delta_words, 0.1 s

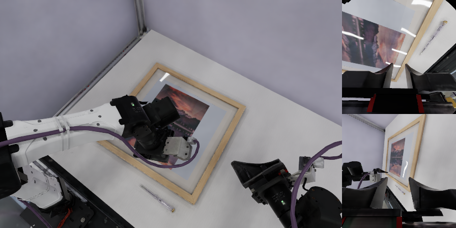R 193 586 133, -26 41 88, 56 80 -21, 67. L -64 665 208, 24 97 -7, -23 -1 -97, 40. Camera 756, 0 89 45, 100 0 0

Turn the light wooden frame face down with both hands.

R right 3 down 35 away 27 tipnear 1 cw 7 tipright 2 open 1 L left 25 down 14 near 4 tipaway 5 cw 10 tipleft 2 open 1
